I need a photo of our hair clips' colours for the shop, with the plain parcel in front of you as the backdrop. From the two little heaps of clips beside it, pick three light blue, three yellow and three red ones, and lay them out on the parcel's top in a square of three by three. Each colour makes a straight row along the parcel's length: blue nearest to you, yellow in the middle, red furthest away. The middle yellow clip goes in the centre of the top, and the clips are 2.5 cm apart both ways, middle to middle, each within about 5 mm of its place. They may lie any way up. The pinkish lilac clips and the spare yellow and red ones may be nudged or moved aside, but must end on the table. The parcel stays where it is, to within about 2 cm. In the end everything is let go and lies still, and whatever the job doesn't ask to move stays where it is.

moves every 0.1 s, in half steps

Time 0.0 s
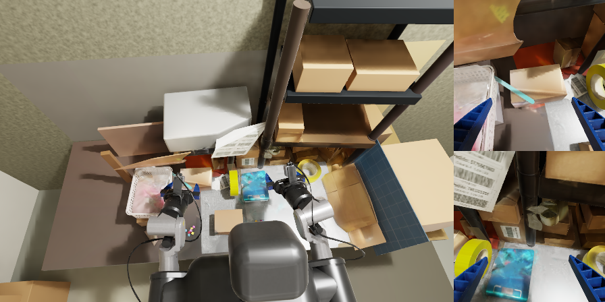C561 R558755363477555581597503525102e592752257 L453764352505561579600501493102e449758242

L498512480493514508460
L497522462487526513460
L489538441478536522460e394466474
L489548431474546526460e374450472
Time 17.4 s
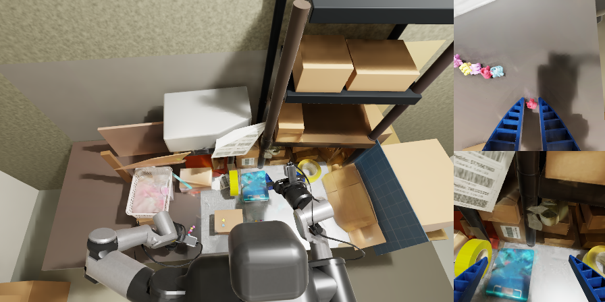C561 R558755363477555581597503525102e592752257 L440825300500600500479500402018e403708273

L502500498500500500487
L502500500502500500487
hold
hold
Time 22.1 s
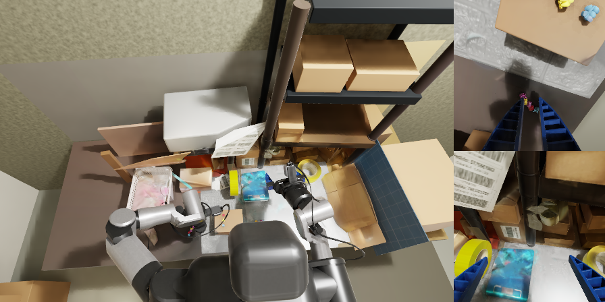C561 R558755363477555581597503525102e592752257 L467809316500600501550501413019e416710289

L436536469500426500500
L438542469500426500500
L444548470498428500500
L461550481498454500500
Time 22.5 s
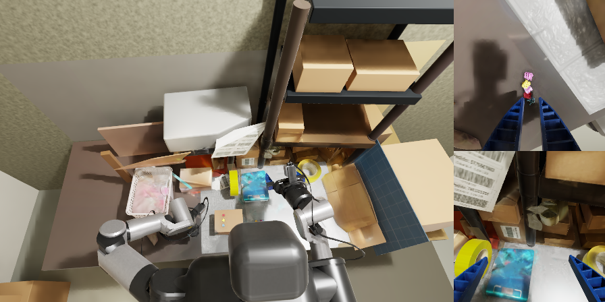C561 R558755363477555581597503525102e592752257 L455817311500600501586501449019e410713280

L481548488498478500500
L494534494498490500500e505528486
L498522494e503522488
L500516496
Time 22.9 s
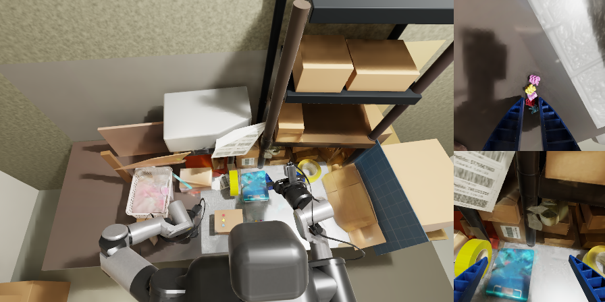C561 R558755363477555581597503525102e592752257 L454824310500600500589500455019e410718278

L498514496
L498510496
L498504496
L498502496
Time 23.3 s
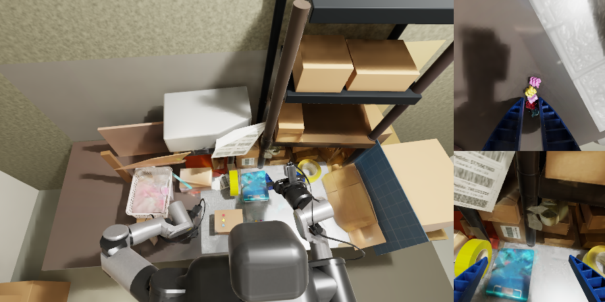C561 R558755363477555581597503525102e592752257 L454825310500600500589500455019e411719278

L500502496
L500502496
L498502496
L498502496
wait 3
L500500500500500500487
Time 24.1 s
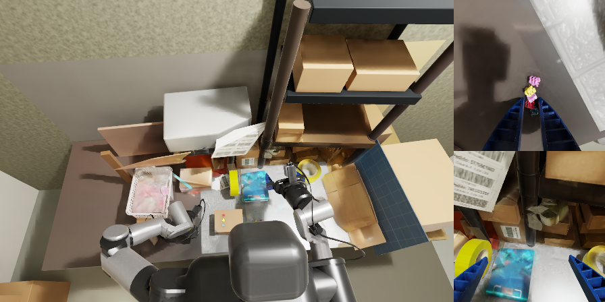C561 R558755363477555581597503525102e592752257 L454825310500600500589500455015e411719278

L500500500500500500487
L500500500502500500495
L500500500500500500495
L500500500500500500495
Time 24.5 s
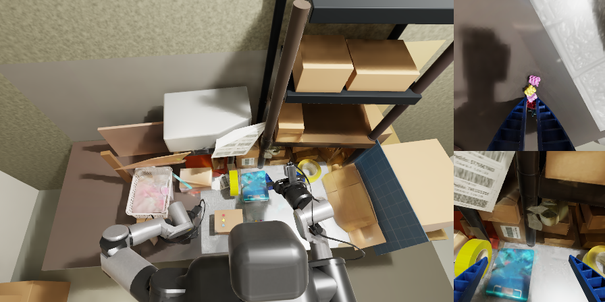C561 R558755363477555581597503525102e592752257 L454825310500600500589500455011e410718278

L506480502
L512460505
L548434524502506498490
L581420536502510498490
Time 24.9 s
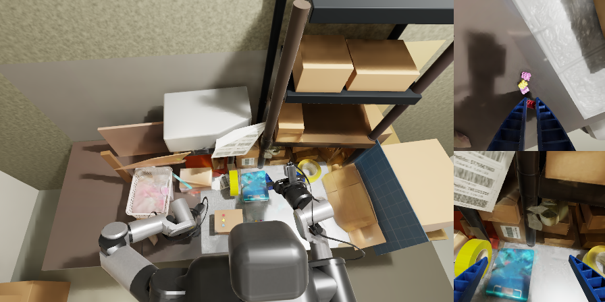C561 R558755363477555581597503525102e592752257 L460816311499600499588500453011e412716281

L609424547502512498490
L613436547502512500490
L617446549502512498490
L617454549502512498490
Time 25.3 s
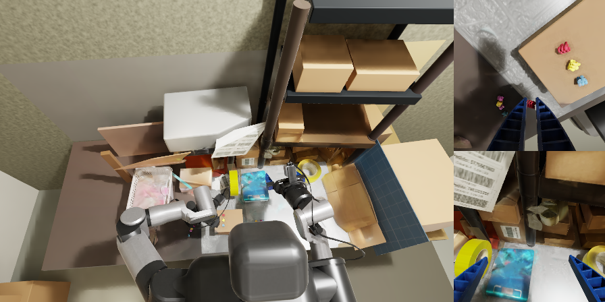C561 R558755363477555581597503525102e592752257 L483804320500600499584500446011e427716295

L619474549502512500490e605484566
L622490550502512500490e616484559
L578514534502508500490
L539534517
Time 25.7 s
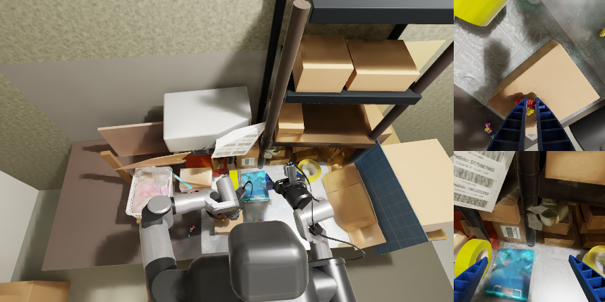C561 R558755363477555581597503525102e592752257 L502804328500600500580500440011e445715304

L508532507
L504520500e511486509
L500508500e507480511
L498498506
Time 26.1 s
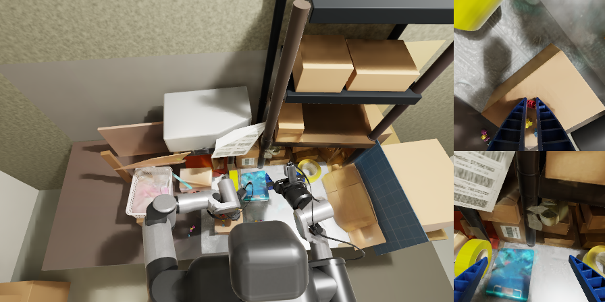C561 R558755363477555581597503525102e592752257 L503808328500600500580500440011e447715305

hold
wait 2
L502498502502500500514
L500500500502500500508
hold
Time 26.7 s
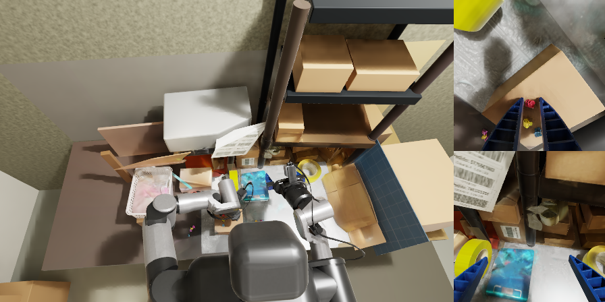C561 R558755363477555581597503525102e592752257 L503808328500600500580500440020e447714305

hold
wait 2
L496484498500502500500
L492468497
L443468480500522500500
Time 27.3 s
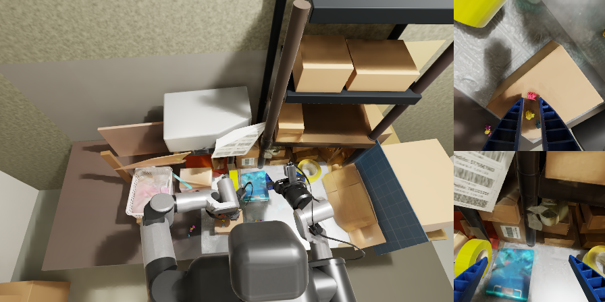C561 R558755363477555581597503525102e592752257 L501804327500600501577500437019e443712304

L397478458500542500500e399452478
L374504448500546502500e389460461
L376518448500546502500
L378536444498544502500
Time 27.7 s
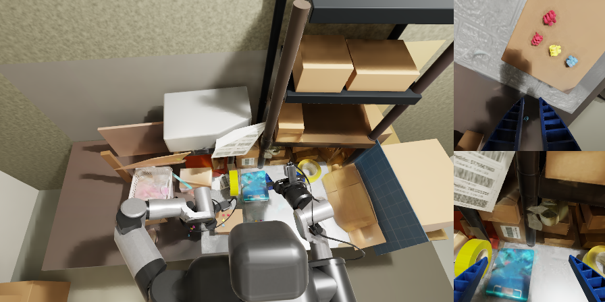C561 R558755363477555581597503525102e592752257 L476805318500600501551501414019e423705296

L378544442498544502500
L388562447498544500500
L396576450498544500500
L434568467498526502500e477528462
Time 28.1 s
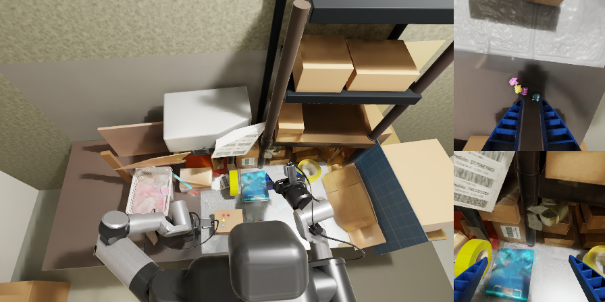C561 R558755363477555581597503525102e592752257 L455817308500600501521501402019e411705286

L471554482498508502500e497536482
L500534496
L500520496
L500514498
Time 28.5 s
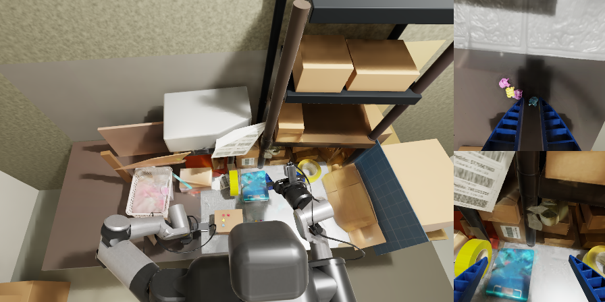C561 R558755363477555581597503525102e592752257 L453824308500600501519501402019e411709284

L498514496
L500510496
L500504496
hold
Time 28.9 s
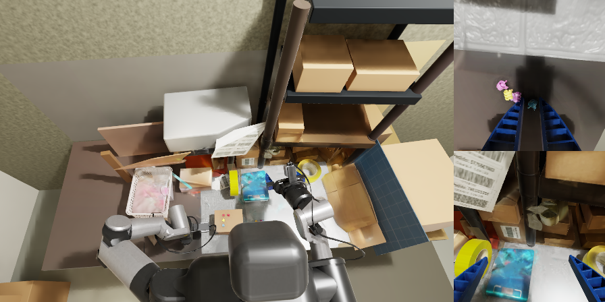C561 R558755363477555581597503525102e592752257 L453825307500600501519501402019e411710284

hold
L500502498498500502487
L500502498498500502487
L500500500500500500495
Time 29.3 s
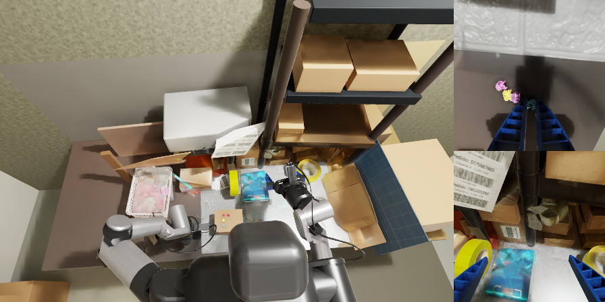C561 R558755363477555581597503525102e592752257 L453825307500600500519500402010e411710284

hold
hold
hold
L504478500
L506458500
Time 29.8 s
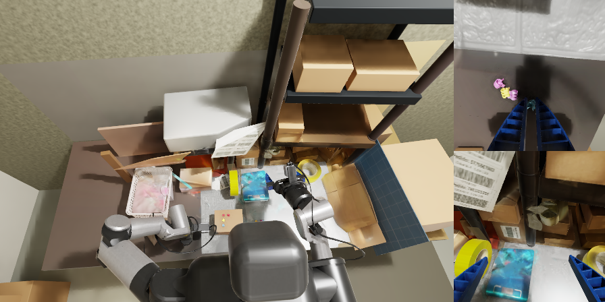C561 R558755363477555581597503525102e592752257 L453823306500600500519500402010e411709285

L543432513
L577420518
L608428527
L612442527
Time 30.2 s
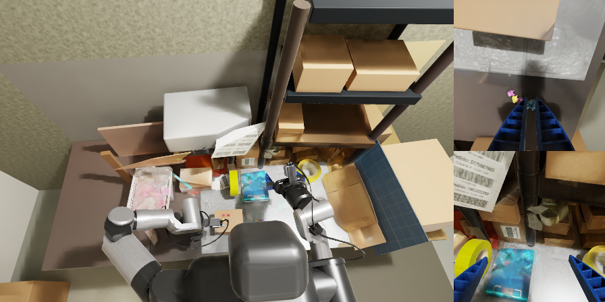C561 R558755363477555581597503525102e592752257 L469809309499600499520500402010e417706291

L620454525e572520554
L622462526e584520553
L625480524
L622492526
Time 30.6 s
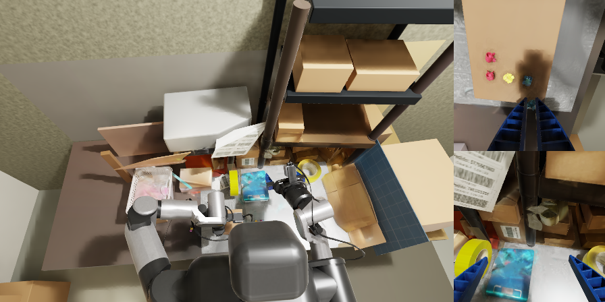C561 R558755363477555581597503525102e592752257 L494803313500600500519500402010e434710302

L585512519
L549526512
L518526505e529496510
L504518498e515488509
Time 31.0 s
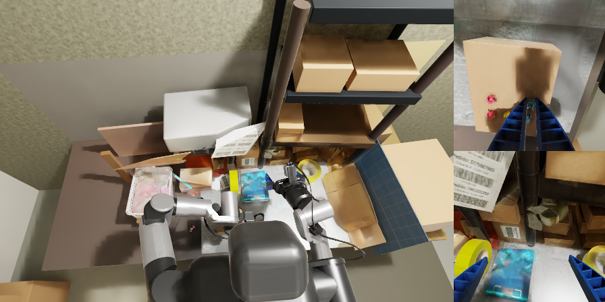C561 R558755363477555581597503525102e592752257 L504808315500600500519500402010e445713305

L498506506
hold
hold
hold
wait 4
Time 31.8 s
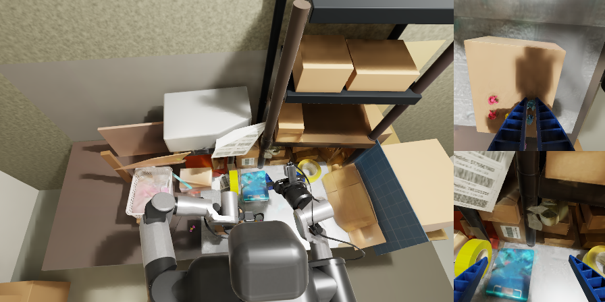C561 R558755363477555581597503525102e593752257 L504808315500600500519500402010e445712305

R495512482494492494460 L500500500500500500514
R489526465487484487460 L500500500500500500509
R483554436476472476460e571470512
R476572418468460469460e589458521
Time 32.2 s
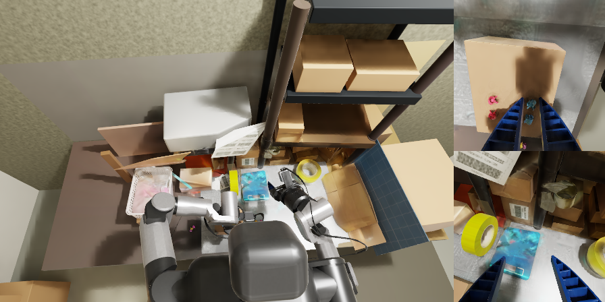C561 R555764352472568568591497540050e601748259 L504808315500600500519500402019e445711306

R481586414467456463461 L496482500e499474508
R482590422467458465477 L492464499e493462510
R484600427465458465492e568430574 L464452499
R489604435467456463500e539436585 L439448491
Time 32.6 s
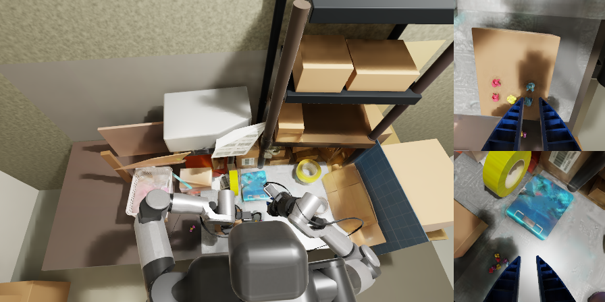C561 R550783336475588539572490569019e614737270 L499801314500600500519500402019e440704305

R490608443467456463500 L413452487
R490610451467456463500 L399456484
R491614461467456465500e449484588 L391464481
R494616471467456465500 L389470479
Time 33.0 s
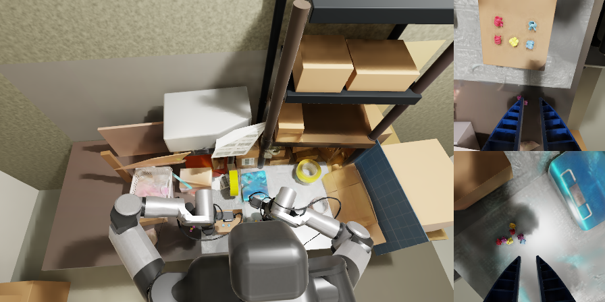C561 R548807325491599509543496590019e609732286 L478792311500600501518501402019e421695297

R499592488478472474500 L387478477
R496566496487486487500 L387480477
R500534500494494494500e486482531 L386482475
R500510500e501470532 L386484475
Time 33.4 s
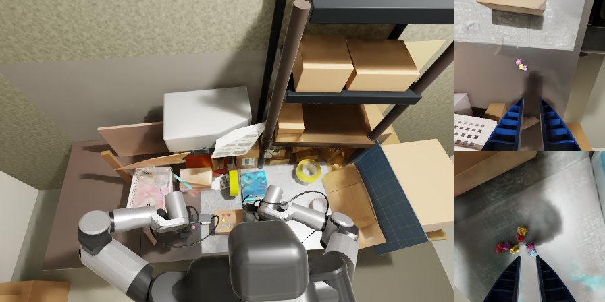C561 R547819323499600500534501594019e601733293 L454787307500600501518501402019e405686281

R507498509 L403490478
R504498504 L421494482
L459498489
Re503484512 L484500495
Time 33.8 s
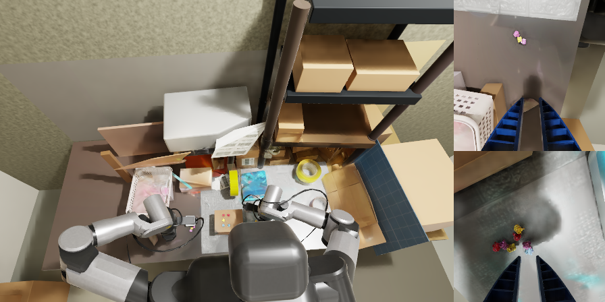C561 R548819324500600500533500594019e601730295 L442786305500600501519501402019e399681270

Re503484512
R504500504
hold
R498502496
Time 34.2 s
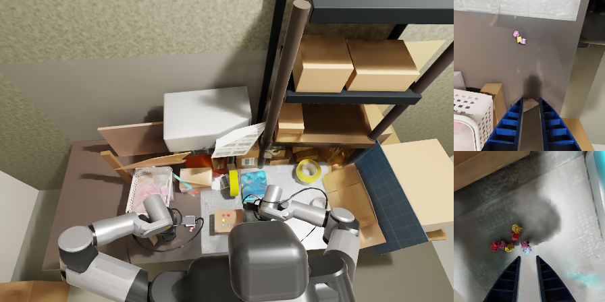C561 R548819324500600500533500594019e601729296 L442786305500600500519500402019e399681270

hold
hold
hold
hold
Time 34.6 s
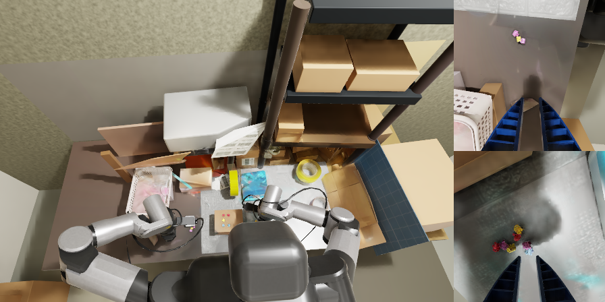C561 R548819324500600500533500594019e601729297 L441786305500600500519500402019e399681270

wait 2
R500504500500490502500
R500510500500482502500
R502512500500480500500
R500508500500486498500e496476524
